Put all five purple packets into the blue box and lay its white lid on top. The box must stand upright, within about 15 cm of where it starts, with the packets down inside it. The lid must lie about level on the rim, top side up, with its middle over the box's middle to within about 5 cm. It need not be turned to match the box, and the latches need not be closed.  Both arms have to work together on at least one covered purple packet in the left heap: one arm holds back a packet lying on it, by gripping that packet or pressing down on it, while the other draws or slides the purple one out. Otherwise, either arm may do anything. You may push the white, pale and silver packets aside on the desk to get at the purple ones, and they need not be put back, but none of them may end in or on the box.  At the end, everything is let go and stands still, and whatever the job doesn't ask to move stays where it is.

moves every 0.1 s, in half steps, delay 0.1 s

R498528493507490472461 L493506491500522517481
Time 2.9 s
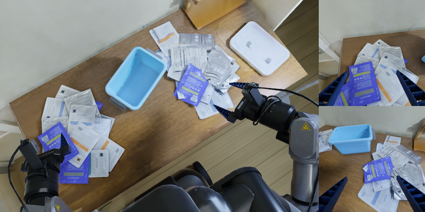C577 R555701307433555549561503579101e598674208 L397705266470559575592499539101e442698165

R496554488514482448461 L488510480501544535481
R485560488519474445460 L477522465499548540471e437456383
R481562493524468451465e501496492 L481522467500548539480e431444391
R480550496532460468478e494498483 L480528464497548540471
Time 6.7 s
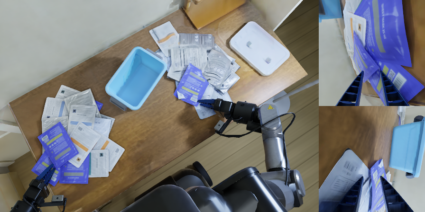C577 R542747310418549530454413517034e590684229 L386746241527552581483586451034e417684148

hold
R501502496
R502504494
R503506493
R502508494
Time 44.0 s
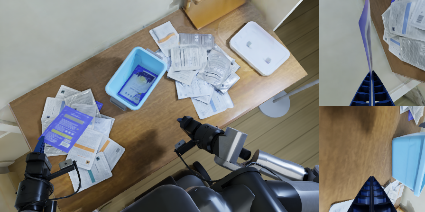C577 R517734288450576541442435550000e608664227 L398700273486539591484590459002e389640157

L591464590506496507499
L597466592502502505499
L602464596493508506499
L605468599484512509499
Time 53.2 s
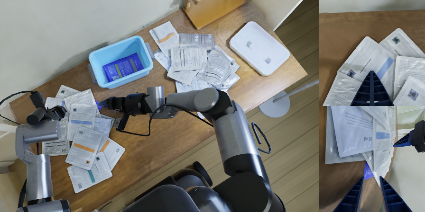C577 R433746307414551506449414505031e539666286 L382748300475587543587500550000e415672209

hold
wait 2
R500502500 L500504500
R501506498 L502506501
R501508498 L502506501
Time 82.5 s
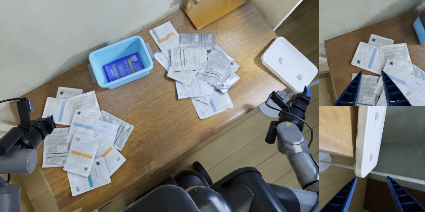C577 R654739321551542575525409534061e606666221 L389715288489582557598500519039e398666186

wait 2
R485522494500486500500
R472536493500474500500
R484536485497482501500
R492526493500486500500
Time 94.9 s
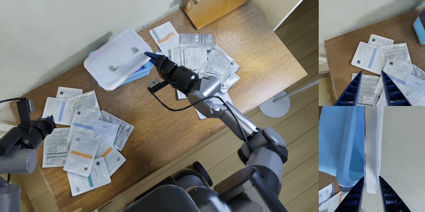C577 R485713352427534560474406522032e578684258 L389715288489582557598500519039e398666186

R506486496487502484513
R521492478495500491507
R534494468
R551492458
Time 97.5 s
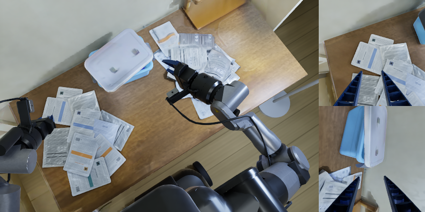C577 R504703337432545558466411530049e592680244 L389715288489582557598500519039e398666186

done
